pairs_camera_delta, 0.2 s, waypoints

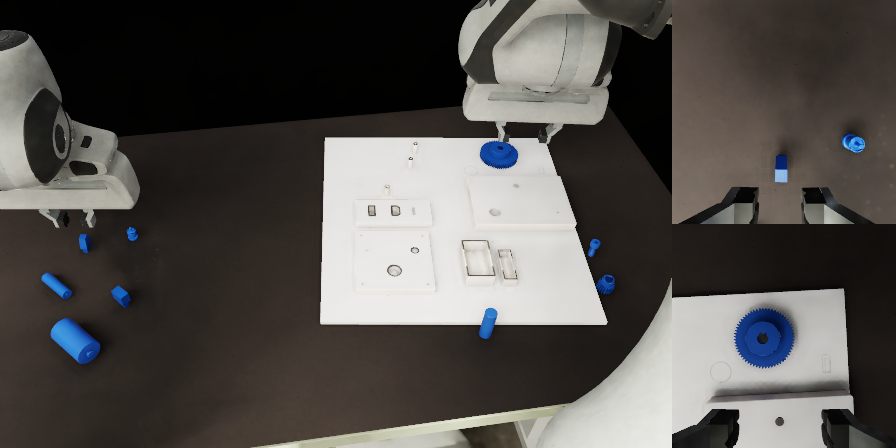R 290 -137 975, 0 67 74, 100 4 -4, 47. L -369 -7 893, 0 68 73, 100 0 0, 24. Camera 716, 0 -68 -73

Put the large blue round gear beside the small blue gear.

R: position x=-13 y=-21 z=+31 rotation rx=-0.1 ry=-1.5 rz=-1.5 | L: position x=+0 y=+0 z=+0 grip=+2
